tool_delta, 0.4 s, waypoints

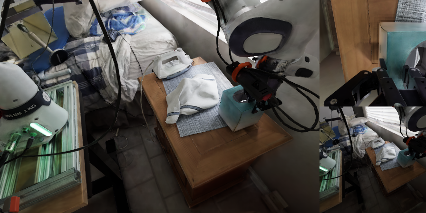R 269 446 355, 1 100 2, -31 -1 95, 25. Camera 531, -9 75 66, 99 12 0

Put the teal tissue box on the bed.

R505502405500502500499
